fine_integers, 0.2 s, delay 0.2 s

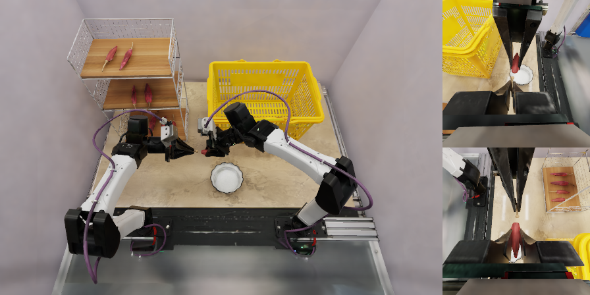R 229 62 216, -4 84 -54, 100 4 -1, 18. L 229 122 222, 12 -97 -20, -99 -13 4, 4. Camera -162 17 957, 48 -1 -88, 0 -100 1
22883,6173,21607,-15808,-16283,-8523,1843,22923,12206,22213,14804,-12500,11600,448

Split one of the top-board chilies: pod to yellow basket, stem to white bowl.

22852,5461,21803,-15875,-16246,-8691,1608,22732,12512,22376,14542,-12592,11684,300
